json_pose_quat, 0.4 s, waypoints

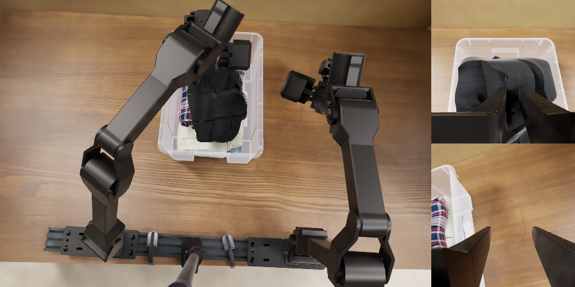R 368 -254 235, 61 -1 -79, -24 -95 -18, 43. L 434 7 288, 63 -5 -78, -3 -100 4, 10. Camera -13 -19 930, 32 0 -95, 5 -100 1
{"right": {"position": [0.368, -0.254, 0.235], "rotation": [0.044, -0.935, 0.145, -0.321], "gripper": 0.043}, "left": {"position": [0.434, 0.007, 0.288], "rotation": [0.022, 0.943, -0.007, 0.333], "gripper": 0.010}}

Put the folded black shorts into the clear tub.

{"left": {"position": [0.497, 0.013, 0.210], "rotation": [0.008, 0.950, 0.001, 0.312], "gripper": 0.000}}
